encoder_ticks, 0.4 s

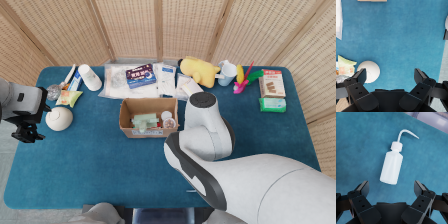R joints 7 -13 19 -160 9 132 125, 279 -113 115, -25 -7 -97, -46 89 5, 80. L joints 7 -37 16 -151 11 115 57, 321 396 292, -1 1 -100, -100 -6 1, 85. Camera 153 0 855, 37 0 -93, 3 -100 2
2125,1900,2266,232,2148,3551,3474,80,2129,1632,2230,326,2171,3359,2694,85

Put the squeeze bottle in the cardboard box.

2114,1908,2278,207,2166,3611,3580,80,2129,1632,2230,326,2171,3359,2694,85
